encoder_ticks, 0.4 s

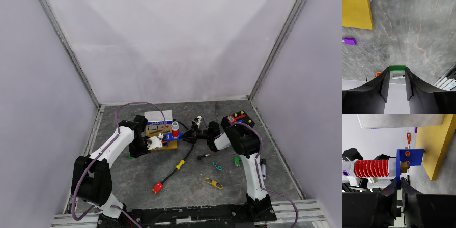R joints 17 134 60 69 -60 87, 390 -11 89, 21 98 -2, -2 -1 -100, 6. L joints -18 93 73 -66 3 65, 283 238 117, 5 -9 -99, -99 -13 -4, 31. Camera -123 67 893, 65 -2 -76, -5 -100 -2
2245,3576,2733,2836,1363,3033,6,1845,3101,2874,1297,2085,2784,31

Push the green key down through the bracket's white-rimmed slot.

2264,3574,2739,2816,1384,3022,0,1894,3160,3029,1271,2397,2840,0
